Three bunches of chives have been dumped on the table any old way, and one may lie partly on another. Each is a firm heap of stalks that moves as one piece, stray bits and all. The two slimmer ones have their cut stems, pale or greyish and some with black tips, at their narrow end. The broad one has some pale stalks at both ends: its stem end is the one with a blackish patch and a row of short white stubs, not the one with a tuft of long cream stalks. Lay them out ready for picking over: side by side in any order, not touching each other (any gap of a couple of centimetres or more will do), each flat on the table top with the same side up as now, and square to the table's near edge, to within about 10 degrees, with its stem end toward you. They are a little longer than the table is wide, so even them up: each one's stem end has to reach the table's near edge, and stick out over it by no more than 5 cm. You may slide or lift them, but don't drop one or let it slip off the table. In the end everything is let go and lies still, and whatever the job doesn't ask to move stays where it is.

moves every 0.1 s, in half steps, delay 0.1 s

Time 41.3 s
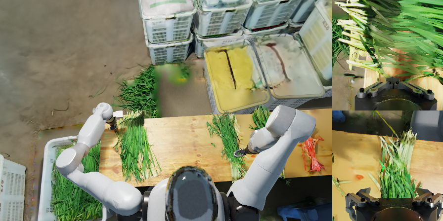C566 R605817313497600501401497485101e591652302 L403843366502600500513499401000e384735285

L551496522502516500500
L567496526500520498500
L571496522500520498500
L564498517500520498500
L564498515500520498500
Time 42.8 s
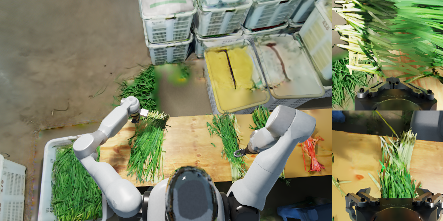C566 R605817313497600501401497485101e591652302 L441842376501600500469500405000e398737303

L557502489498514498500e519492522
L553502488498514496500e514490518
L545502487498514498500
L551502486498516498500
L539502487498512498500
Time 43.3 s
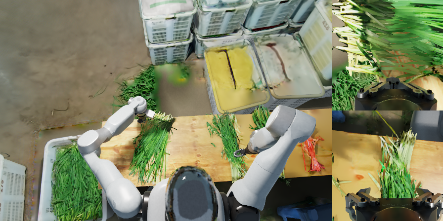C566 R605817313497600501401497485101e591652302 L451841375501600500458500409000e402737307

L533502488498510498500
L531502488498508498500
L533502488498510498500
L533502488498510498500e510488513
L531502486498508498500e508486513
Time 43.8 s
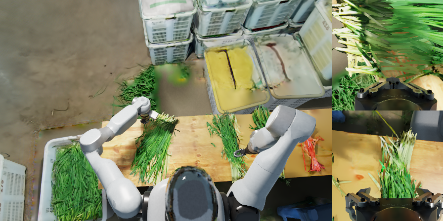C566 R605817313497600501401497485101e591652302 L456841375501600500452500412000e404737309

L531502486500508498500
L527502489500508498500
L523502489498506498500
L519502490
L515502490
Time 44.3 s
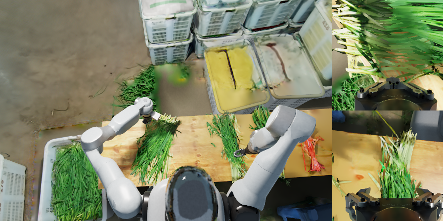C566 R605817313497600501401497485101e591652302 L460841374501600500449500414000e405735310

L511502493
L511502493
L509502493
L507502493
L507502493
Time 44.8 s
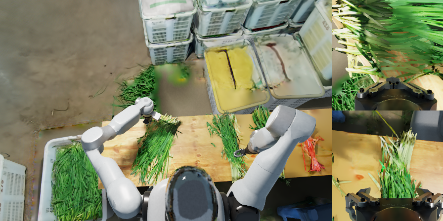C566 R605817313497600501401497485101e591652302 L461841374501600500448500414000e405735311

L506502495
L504500496
L502500496
hold
hold
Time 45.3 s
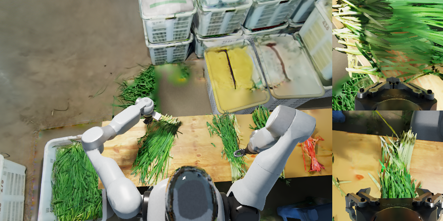C566 R605817313497600501401497485101e591652302 L461842373502600499448500415000e405735311

hold
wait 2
L495460491
L490420481
L502404468
L515410454
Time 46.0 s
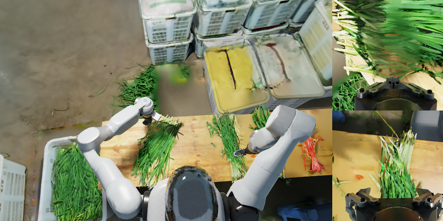C566 R605817313497600501401497485101e591652302 L461833368501600497448498415000e402731309

L525444439500508498500e472458487
L526468443496514496500e486462498
L516484450494514499500
L516488448496510498500
L520486447496510498500
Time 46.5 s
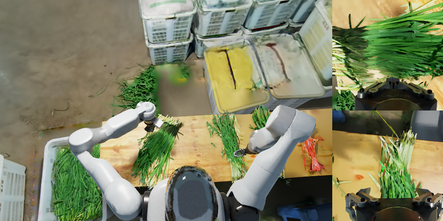C566 R605817313497600501401497485101e591652302 L467824351503600491441495420000e397724307

L520488443496510498500e496476502
L522490445496510498500e498472504
L518488448498508500500
L522490447496508498500
L522490445496510498500
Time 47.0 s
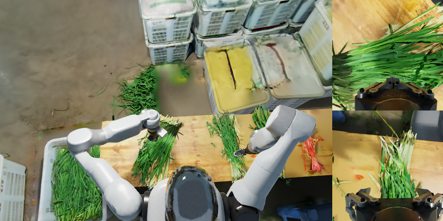C566 R605817313497600501401497485101e591652302 L473822334503599484433490426000e396721307

L522492443496510498500e503480508
L521492441496510498500e507476511
L522490449498510498500
L526492447498510498500
L526492447496510498500
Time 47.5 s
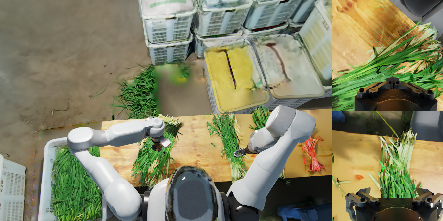C566 R605817313497600501401497485101e591652302 L479820317503597478426487434000e397718308

L526492443496510498500e516486516
L526492443496510498500e518482518
L526492447498510498500
L526494447496510498500
L526494445496510496500
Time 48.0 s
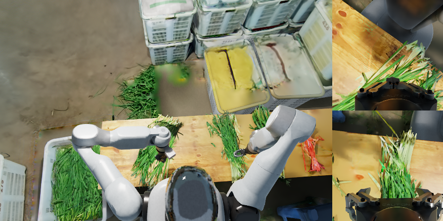C566 R605817313497600501401497485101e591652302 L485819300501596471420483442000e401718312

L524494449496508496500e522492520
L517496472e518484516
L512498484502504500500
L512498484502504500500
L514496482500504498500
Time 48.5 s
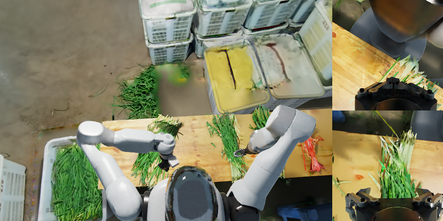C566 R605817313497600501401497485101e591652302 L489818288500594466416482449000e406717316

L513498486
L511500493502502498500e516486512
L512500497e516482514
L508498503
L508498501502500500500
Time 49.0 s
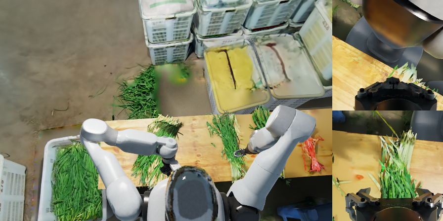C566 R605817313497600501401497485101e591652302 L492817282500593464415481452000e409717318

L508500501
L508500503502502498500
L507500507
L505500511e505488506
L506502513e504488504
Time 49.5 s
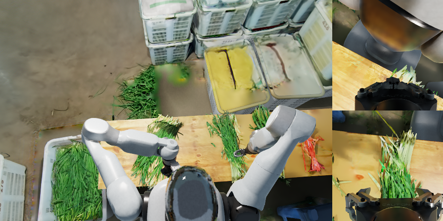C566 R605817313497600501401497485101e591652302 L492817279500593462414481453000e410717319

L504502516
L504500516
L504500516
L504500514
L503500510
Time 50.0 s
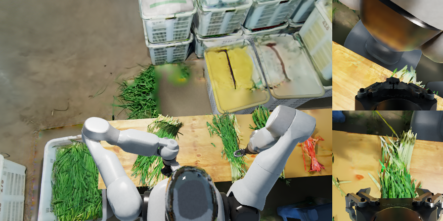C566 R605817313497600501401497485101e591652302 L493817280500593463414481453000e411716319

L503500508
L501500506
hold
hold
hold
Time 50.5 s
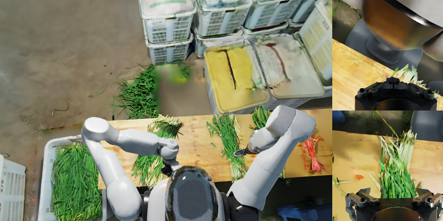C566 R605817313497600501401497485101e591652302 L493817281500593464414482453000e411716319

hold
L506530495
L509560491496500500500
L504568481492500503500
L503564492
L501558494
L497552492
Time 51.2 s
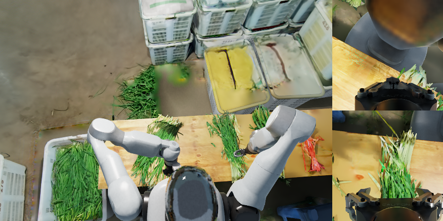C566 R605817313497600501401497485101e591652302 L495830280500593463414481453000e415723320

L497542492
L499532494
L499526494
L497522494
L497516492
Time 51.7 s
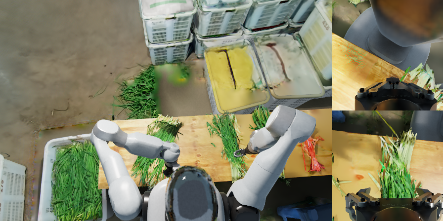C566 R605817313497600501401497485101e591652302 L495838280500593462414481452000e417728320

L497512492
L499512492
L497512492
L497510494
L497508494e509496505
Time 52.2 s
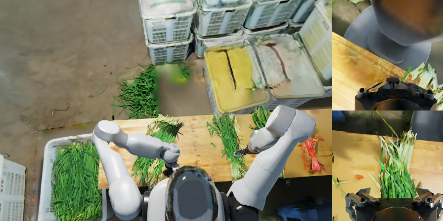C566 R605817313497600501401497485101e591652302 L495841280500593462414481452000e417730320

L499508494e509496505
L497508494
L497508494
L497508494
L497506494
L497506494
L497506494
L497506494
L497506494
L497506494
L497506494
L497506494
L497506494
L497506494
L497506494
L497506494
L491500495
L488494497
R474500517502500502460 L478494501
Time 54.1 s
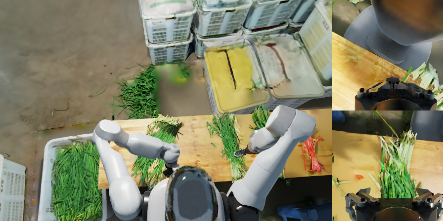C566 R605817313497600501401497485101e591652303 L495842280500593462414481453000e418729321

R450502534502498504460 L474496501502502500500
R447502532502496504460 L475500497
R450502534500496504460 L479500494
R444502537500496504460e498504504 L477500495500502500500
R450500536502494502460e504504502 L477500495
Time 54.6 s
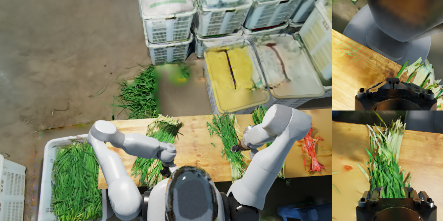C566 R594817320494600502402494483041e589653304 L490841281501593464414482453000e414727319

R448502534502496504467 L477500495500506500500
R442502539502498504481 L477500497498508500500
R450502536502496502495 L481502496
R450502534500496502500e501510508 L466502498500510498500
R446502536500496504500e507514507 L450502500499516494500
